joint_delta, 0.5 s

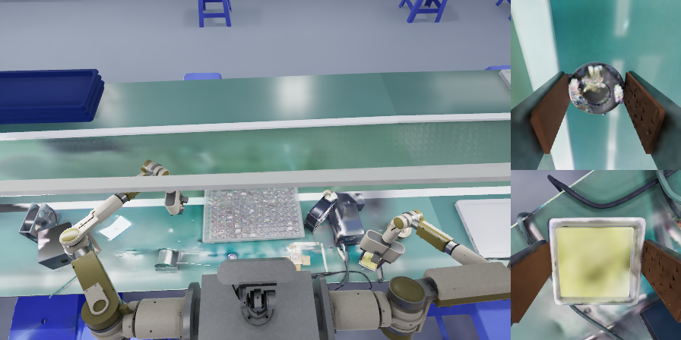R joints -30 5 -108 88 69 -128, 252 -505 56, -18 11 -98, 51 86 0, 71. L joints 15 51 -72 99 -77 -124, 533 350 73, 0 0 -100, -100 0 0, 44. Camera -106 8 1372, 54 -2 -84, -4 -100 0

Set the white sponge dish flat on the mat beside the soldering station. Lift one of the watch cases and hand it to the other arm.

R464523525487467498499 L500500500500500500496
